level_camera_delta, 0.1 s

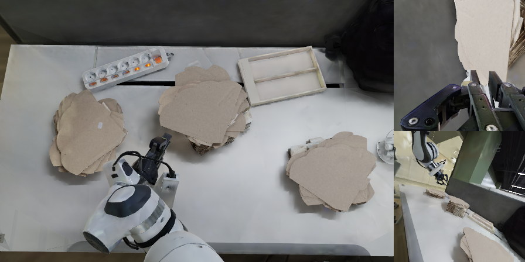R -85 937 269, 36 49 79, -20 87 -45, 20. Camera 1193, 0 95 30, 100 0 0

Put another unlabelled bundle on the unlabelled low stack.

R480561525514503495499
